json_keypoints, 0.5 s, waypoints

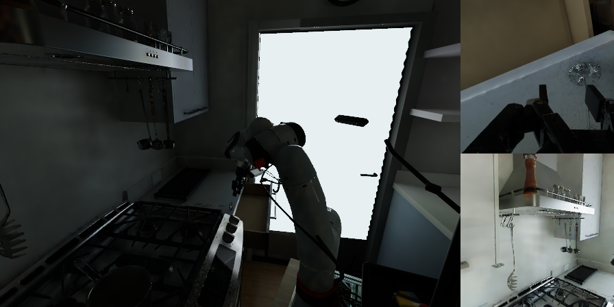R 509 -370 86, 16 16 -97, 2 99 17, 46. Camera -59 660 694, 49 -82 -30, -86 -51 0
{"arm": {"points": [489.7, -389.2, 203.0, 508.4, -401.8, 80.7, 509.7, -337.2, 91.8]}}

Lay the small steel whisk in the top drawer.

{"arm": {"points": [548.5, -335.9, 213.1, 560.0, -359.8, 91.7, 549.2, -295.6, 95.5]}}
